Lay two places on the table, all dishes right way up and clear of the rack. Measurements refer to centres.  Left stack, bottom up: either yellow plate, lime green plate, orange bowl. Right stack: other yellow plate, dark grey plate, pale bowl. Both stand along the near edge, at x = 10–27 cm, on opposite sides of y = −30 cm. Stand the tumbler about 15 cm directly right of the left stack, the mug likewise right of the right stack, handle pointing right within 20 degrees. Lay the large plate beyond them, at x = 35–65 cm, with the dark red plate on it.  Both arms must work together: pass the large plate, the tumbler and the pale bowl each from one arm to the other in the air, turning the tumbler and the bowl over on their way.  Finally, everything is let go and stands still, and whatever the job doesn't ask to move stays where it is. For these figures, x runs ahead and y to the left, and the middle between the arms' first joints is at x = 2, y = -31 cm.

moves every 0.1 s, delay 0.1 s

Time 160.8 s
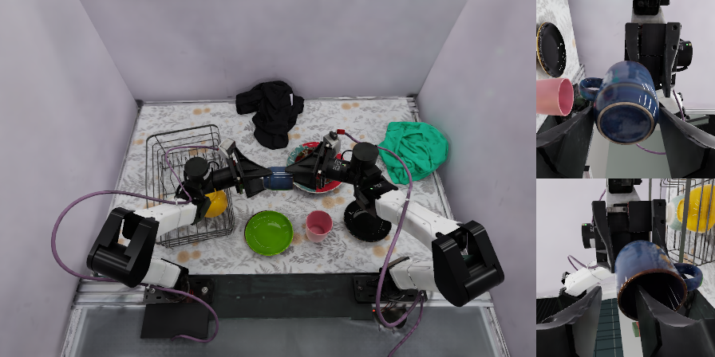C560 R509674359406509533509600500035 L498682359595500532500400500064

R500500500500500500465
R500500500499500500465
R500500500499500500477
R500501500499500500493 L500502500
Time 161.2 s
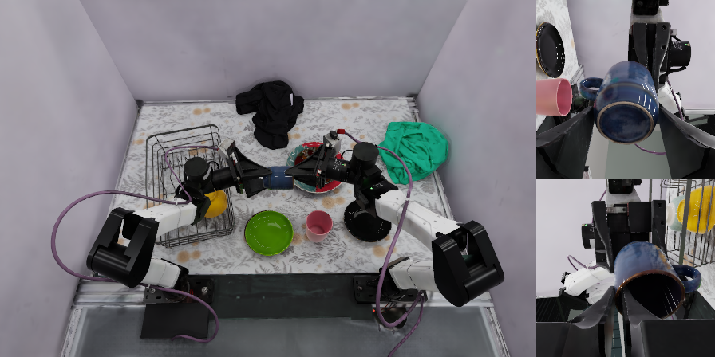C560 R509674359406509533509600501007 L498682359595500532500400500064

R500501500499500500493 L500502500
R500501500499500500493 L500502500
L500502500
L500502500
L500502500500500500522
L500502500500500500522
L500502500500500500521
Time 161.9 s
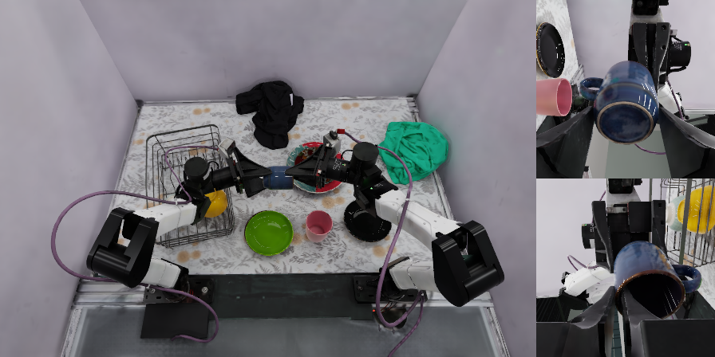C560 R508674359406509533509600500005 L498681359595499532500400499083

R500500499499500500495 L500503500
R501499499500500500495 L500504500
R501498499501500501495 L500505500
R500498499 L500505500
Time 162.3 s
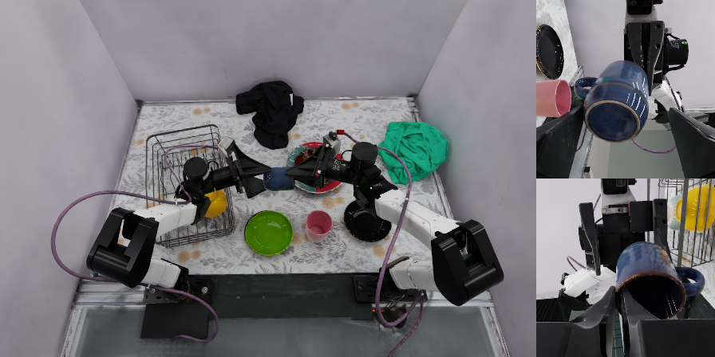C560 R508675359406510533510599499005 L498681359595499532499400498085

R510502500501500497495 L488506498498501501500
R520507500500501494495 L476506497498503501500
R527513502500502488495 L464512501500500504500
R531517503500502484495 L460517502502498507500
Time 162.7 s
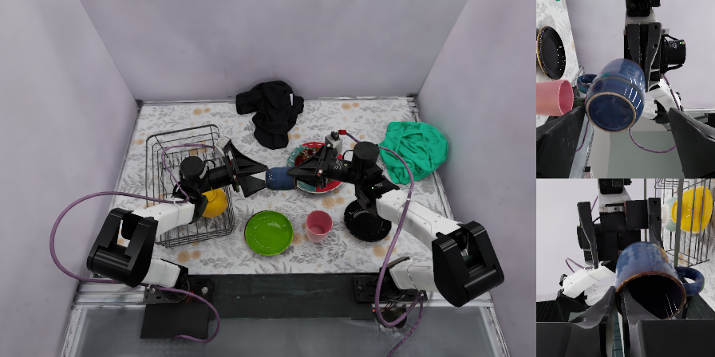C560 R512676361408514536514599498006 L493681362594499534500400498085

R527518500500500482495 L463522500502497509500
R528521498500499479495 L467532501501496514500
R532525497499499476495 L468541503499495518500
R527521495499498480495 L477538500497496516500
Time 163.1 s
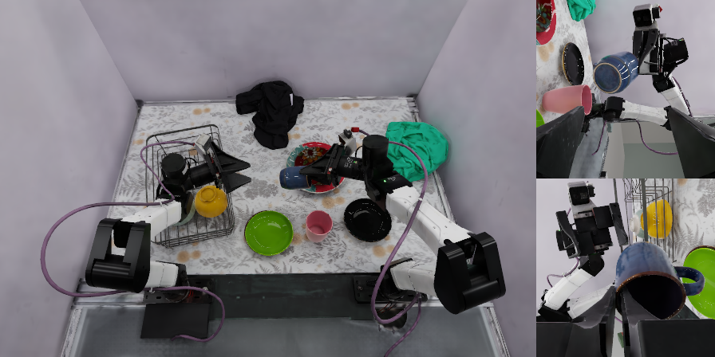C560 R521682363413530540532595496006 L481685365590506542510401491085

R532521493499499479495 L479532498497497518500
R536523492498499478495 L480523497498498520500
R533519492498499481495 L482515498499498517500
R537518491498499480495 L481512498498497518495
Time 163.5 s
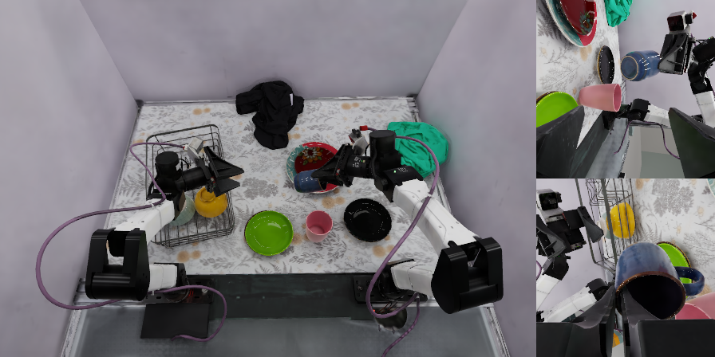C560 R531687364422547541550587495006 L474691366586520547527404491085

R539519489498499480495 L482515496496497519500
R539518488497499481495 L482514496495497519500
R542519487496499481495 L482510495496498519500
R543519485496499480495 L482511493495498519500
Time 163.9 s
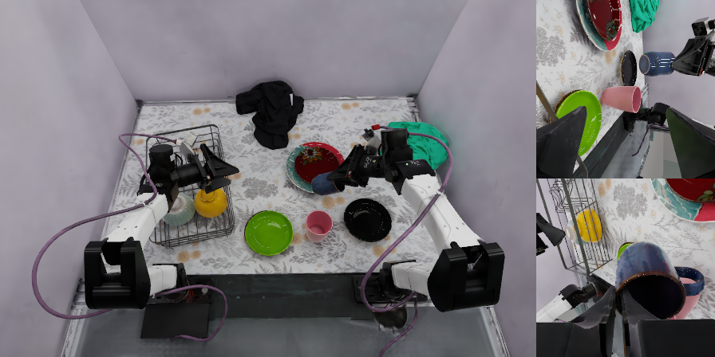C560 R542692364433560543564576493006 L470692367580533550543410491081

R545519484495499480495 L482511492494498519500
R547519484494499480495 L482509492495498519495
R547519483494499481495 L482508491495498519495
R547519483493499481495 L482508491495498519500
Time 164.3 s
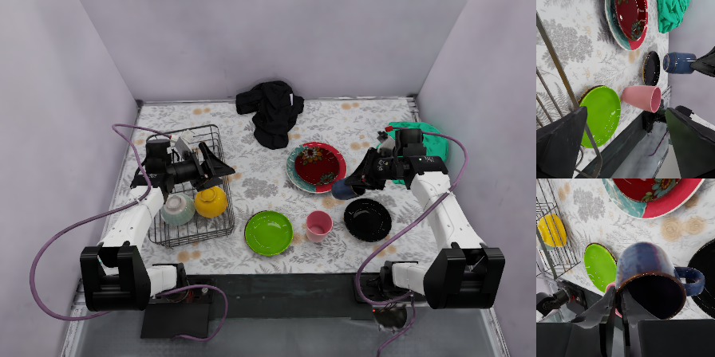C560 R556696362447573544577563489006 L465693368572547551559419493076

R533516484494498486495 L486507491495499515500
R533514484493498486495 L486507491495500515500
R536514484493498485495 L486507491495500516500
R542514485493500483495 L486506492495500517500
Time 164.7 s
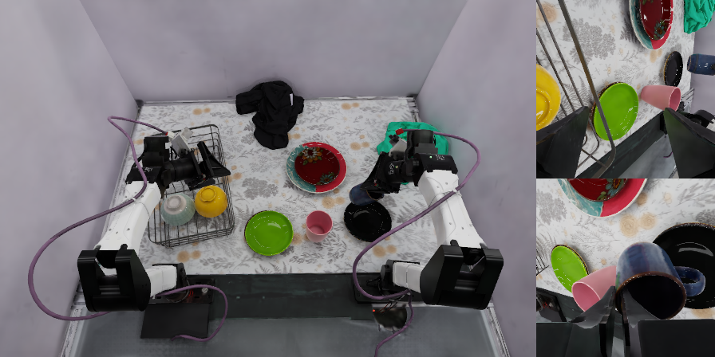C560 R567700360459581542586550486006 L461693367563558552570429495076

R546514484492500481495 L486508492495501519500
R547514483491500480495 L486511492494501520500
R543512483492499482495 L488513491493502519500
R545511483491499481495 L487515492492502520495
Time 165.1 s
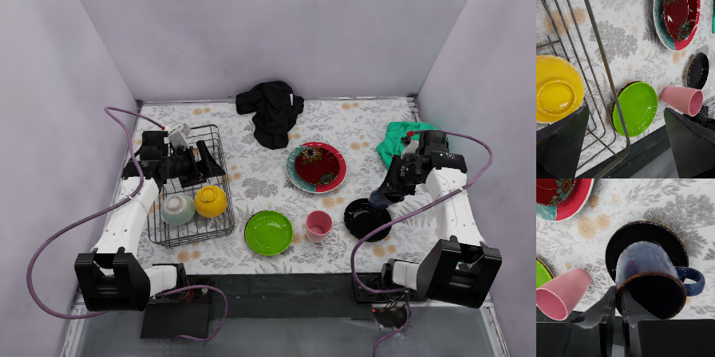C560 R581703358477588540593533482006 L456693367551568553582443495076

R546510483491499479495 L486516492491503521495
R539508484491499482495 L488514492492503519500
R541510486492499481495 L488515493491504520500
R544511487492499480495 L488516492491504521500
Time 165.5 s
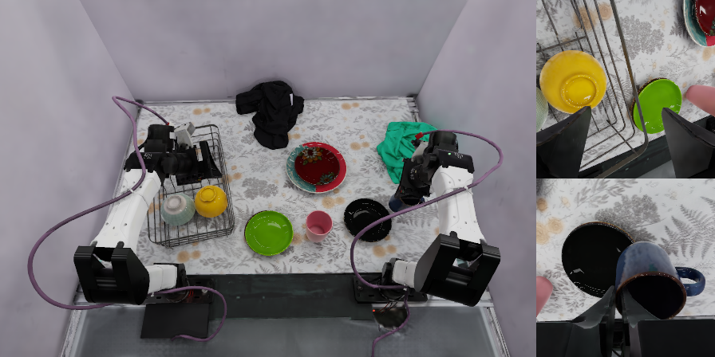C560 R593706356493593537597515480005 L453695367539578549591458495072

R534509489493499484495 L491514493492503516500
R528518491494500487495 L491516493491504517500
R521526491495500491495 L491517493490504519500
R515535490495500494495 L492519495489506521500
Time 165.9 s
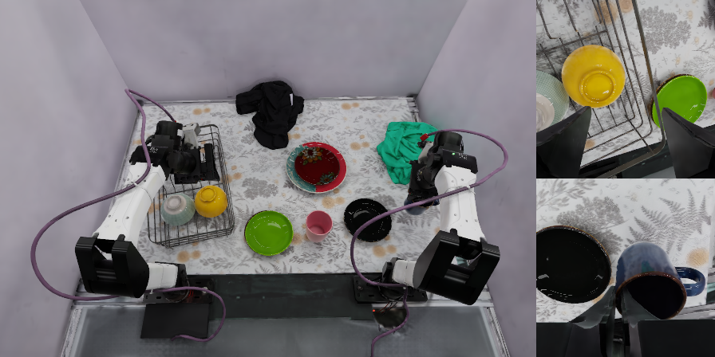C560 R601708356506593535598501479005 L450698368527585545596473493072

R510537489494500497495 L493521494489506521500
R506530492495499498495 L491519493491504518500
R504524494496499499495 L491518492492503514500
R504520494497500499495 L493516493493502511500
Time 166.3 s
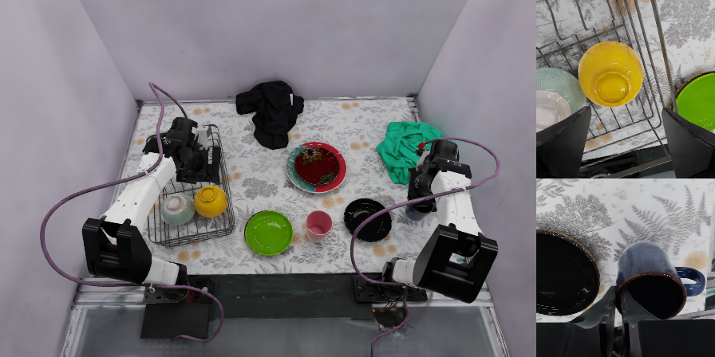C560 R603716355508594533598499479006 L449703368515591538599488489072

R503519492497500499495 L495516493494502509500
R502518491496500499495 L496517492493502508500
R502517490495500500495 L497517492494502507500
R502516490495500500495 L497519492493502507500
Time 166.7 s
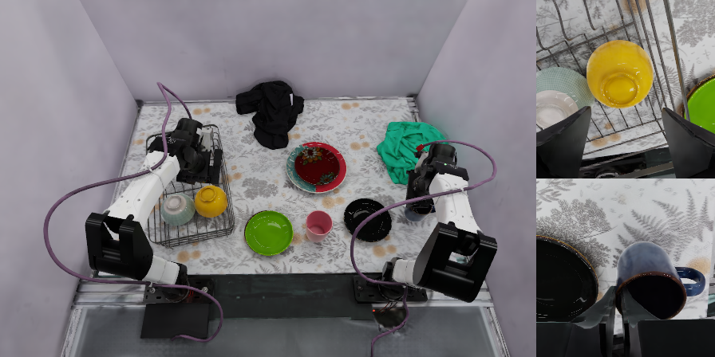C560 R603718355509594534598499479006 L448705368510592537599494488072

R501517490495500500495 L498520492493502507500
R500517489495500500495 L499520491493502506500
R500515489495500500495 L499517491494501505500
R501512490495500500495 L499515490494501504500
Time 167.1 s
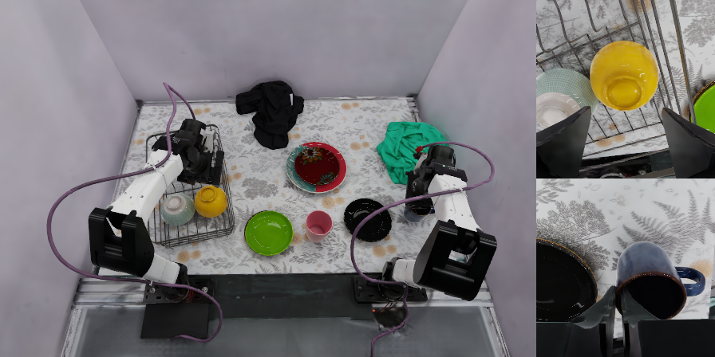C560 R603720355509594534598498479006 L448707369507593536599498486072

R501510490495500500495 L499514490494501503500
R500510489495500500495 L499513490494501502500
R500510489495500500495 L499513490494501502500
R500509490495500500495 L499513490494501502500
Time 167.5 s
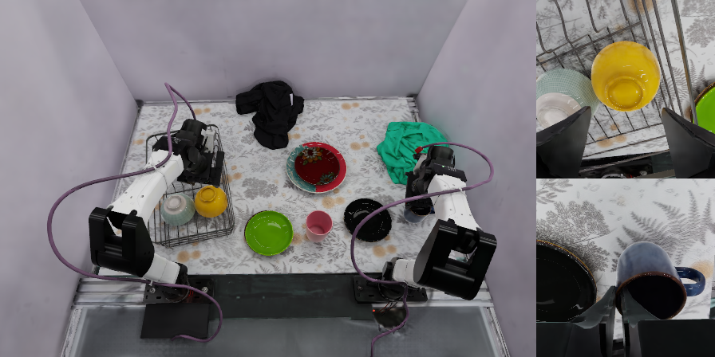C560 R603722354509594533598498479006 L448707369506593536599499486072

R500506492496499500495 L499512491495500502500
R501503495 L500508493496500502500
R500501496 L500503495
R499500497 L500500497
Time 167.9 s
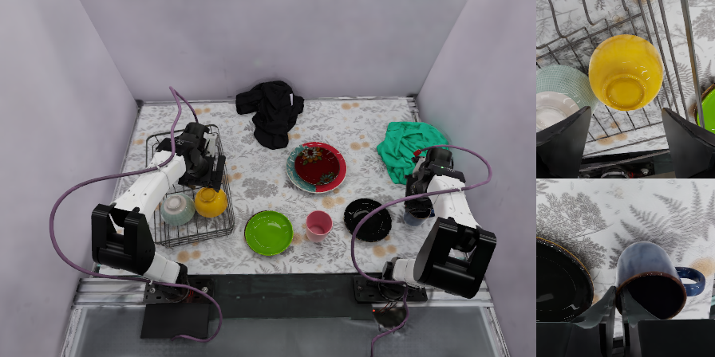C560 R604723353509595531598497479005 L448710367505595532599500485072

R499500497 L499500498
R499500498 L499499498
R499500498
R499500498
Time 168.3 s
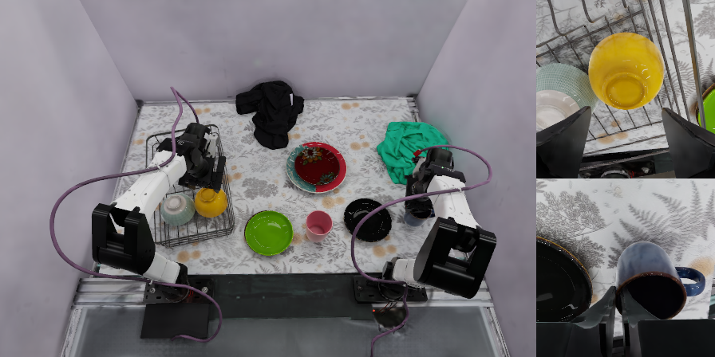C560 R604723353509595530598497480005 L448710366504595531599500485072

hold
hold
L500499502
L500499502
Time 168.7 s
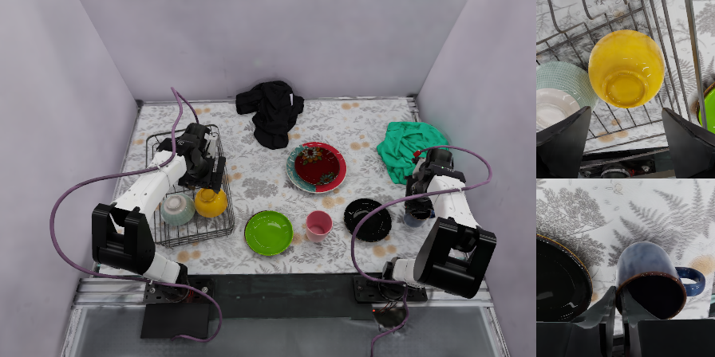C560 R604723352509595529598497480005 L447710366504595530599501485072

L501499502
R500500501501500500521 L501499502
R500500501501500500521 L501499502
R500500501501500500518 L500499502
L501499502
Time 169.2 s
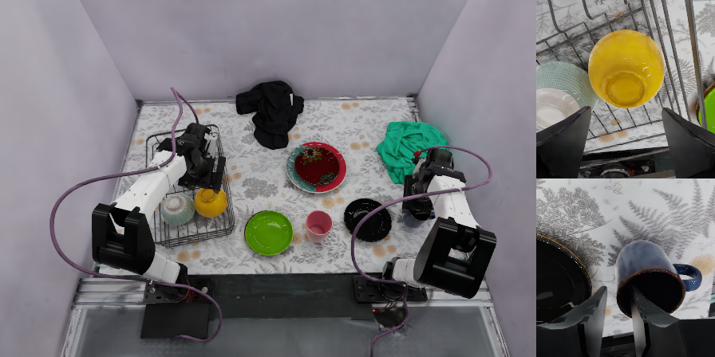C560 R604723352509595529598497480025 L447710366504595530599500485072

L501499502
L501499501
L500498502
R499492501 L500506502
R499483501 L500514502502500499500
R499477501 L500518502
R499473501 L500520499
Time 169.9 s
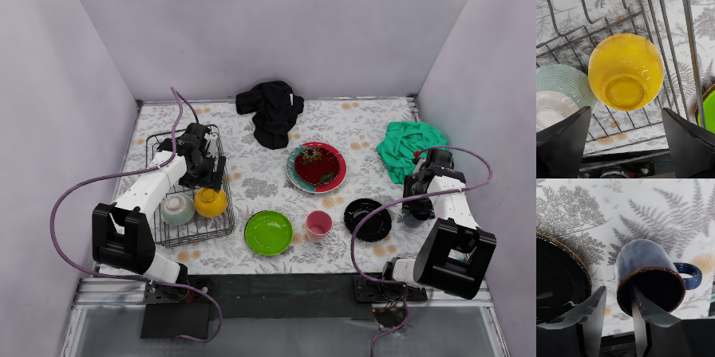C560 R604722352509595529598497480025 L448712367504595532599500486072

R499473503 L500516499
R498477501 L500513500
R498480500 L500512499
R498482499 L500512497
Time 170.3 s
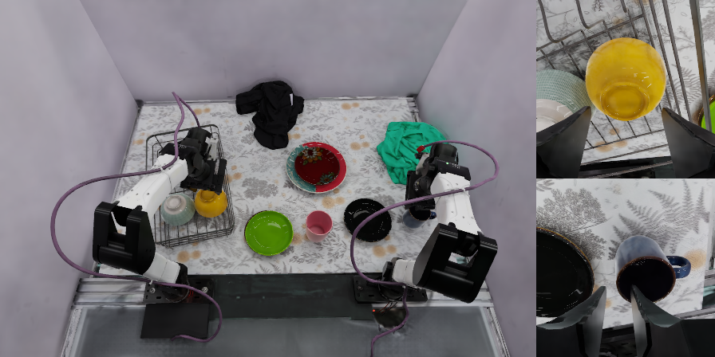C560 R604716352509595530598497480025 L448715367505594533599500486072

R498482500 L500512497
R498482501 L499513496
R498482502 L499513496
R498485502 L499511496
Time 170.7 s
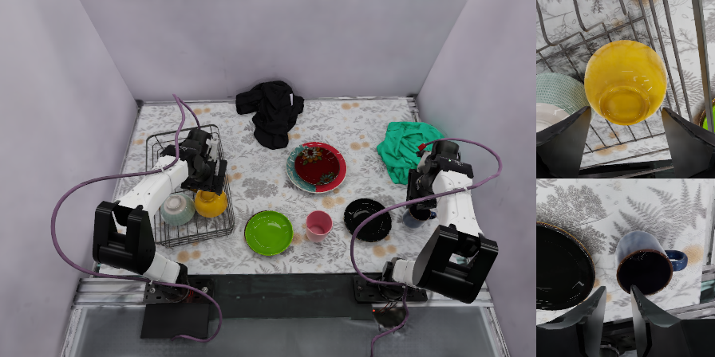C560 R604714352509595530598497480025 L448716367505594533599500486072

R498488502 L499509496
R498491501 L499508496
R498491502 L499508496
R499492502 L499506496
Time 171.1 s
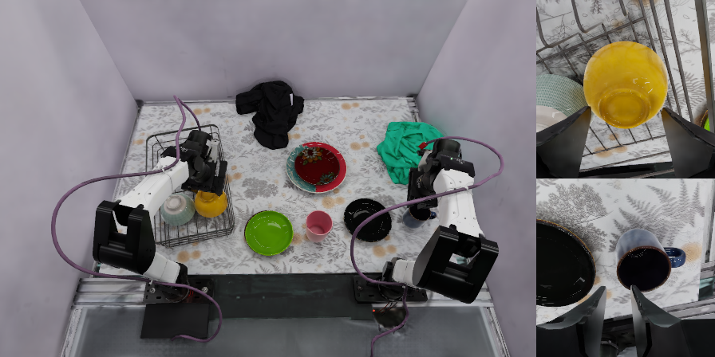C560 R604712352509595529598497480025 L448718367505594533599500486072

R499494502 L500503498
R499498500
hold
hold
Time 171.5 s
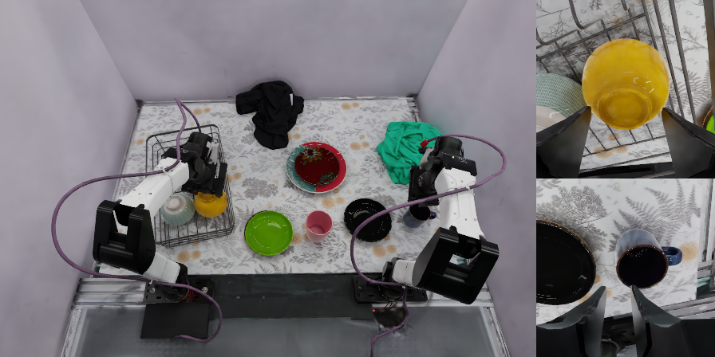C560 R604710352509595530598497480025 L448719366504595532599500486072

hold
hold
L500500500500500500460
L500500500500500500460
L500500500500500500460
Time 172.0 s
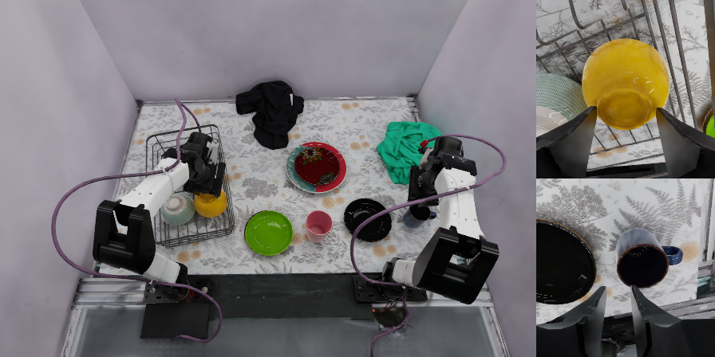C560 R604710352509595530598497479025 L448719366504595532599500486055

L500500500500500500460
L500500500500500500460
L499500500500500500460
R492499502500500503500 L498488498499500500490
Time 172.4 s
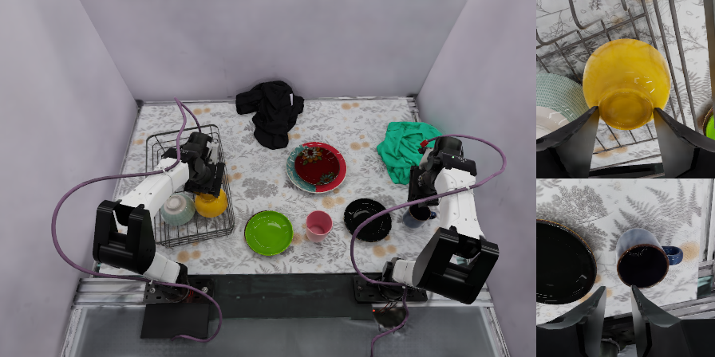C560 R604710352509595530598497479025 L448719366504595532599500486055

R484497503501500506500 L497476496498501500490
R472495504502501511500 L495462494
R464492505502501515500 L494448494498501500490
R464490505503501515500 L494448495
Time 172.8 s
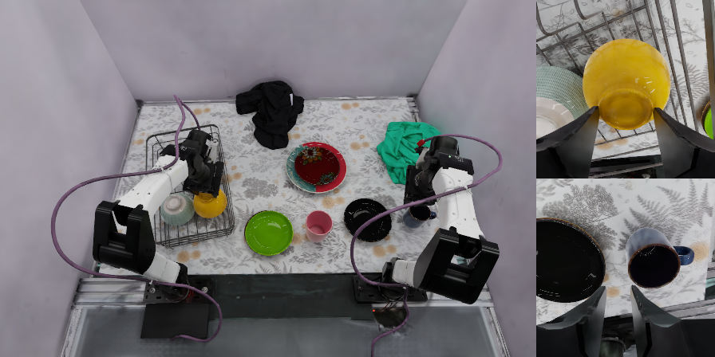C560 R598710353503595531598503479025 L447713366504595530599500486055

R462488505503501517500 L500447491498501495490
R460488505503501518500 L504447487497501490490
R462488505502501517500 L507450486497501487490
R458486506502501519500 L505450489499498483490
